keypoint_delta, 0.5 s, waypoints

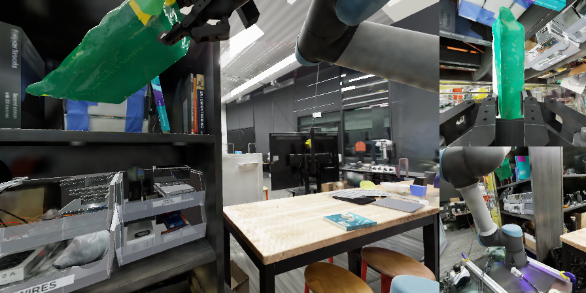R -81 -196 236, -86 50 13, 51 84 16, 23. Camera 459, 0 -2 100, 100 1 0

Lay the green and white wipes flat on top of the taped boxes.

R392470375534414619496380609
